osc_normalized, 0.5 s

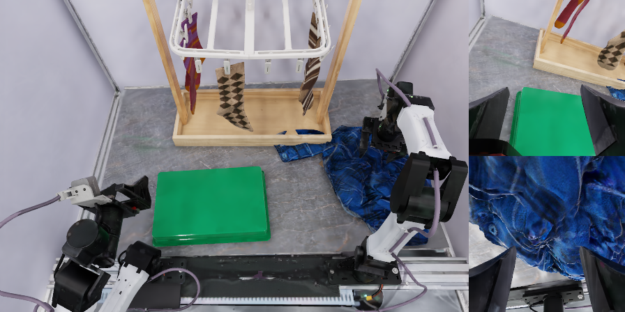R 321 -375 129, 19 -5 -98, -25 -97 0, 73. L 153 309 295, 100 4 -5, 6 -94 33, 84. Camera -172 9 960, 51 5 -86, 1 -100 -5

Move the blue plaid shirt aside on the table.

[0.019, -0.003, -0.083, -0.002, 0.002, -0.001, -0.71, 0.000, 0.000, 0.000, 0.000, 0.000, 0.000, -1.00]
